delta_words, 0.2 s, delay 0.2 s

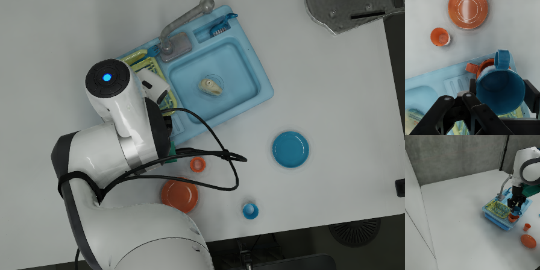R -131 951 61, 3 98 -20, -99 0 -15, 58. Camera 1154, 0 100 7, 100 0 0

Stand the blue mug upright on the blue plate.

R up 3 near 3 tipleft 1 close 40
